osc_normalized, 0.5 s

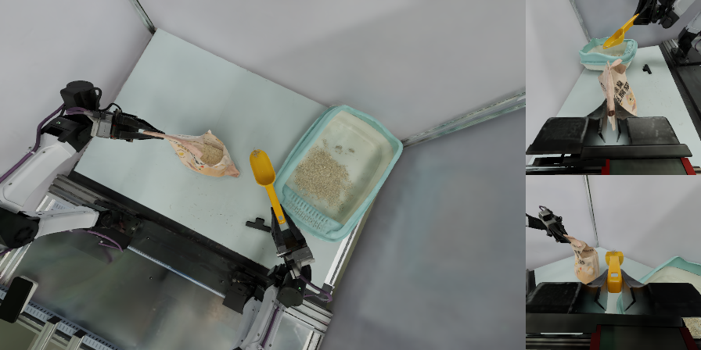R 307 -230 285, 68 67 30, 71 -70 -2, 21. L 352 184 264, 19 -98 -5, -96 -18 -23, 10. Camera 313 -176 907, 11 4 -99, 44 -90 1

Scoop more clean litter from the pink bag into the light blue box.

[0.285, -0.358, -0.212, 0.001, 0.030, -0.553, 1.00, 0.097, 0.017, -0.009, -0.014, 0.105, 0.005, 1.00]
